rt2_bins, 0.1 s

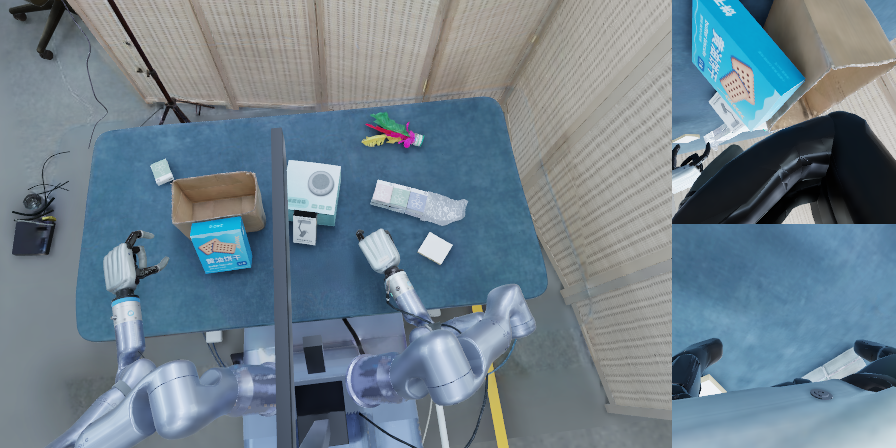R 346 -174 86, 35 -9 -93, 79 57 24, 91, tips 0 83 126, -7 163 131, -18 82 83, -34 84 72, -50 83 64. L 337 379 235, 55 -64 -53, 83 46 31, 55, tips 0 91 121, 17 140 142, 23 81 92, 35 84 69, 52 85 62. Camera 0 -44 1230, 35 -2 -94, -8 -100 -1

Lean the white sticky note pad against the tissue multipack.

0 127 119 127 139 132 119 0 128 128 128 128 128 128 128 128 128 128 128 128 128 128 128 128 128 128 128 128 128 103 128 128 128 128 128 128 128 128 128 128 128 128 128 128 128
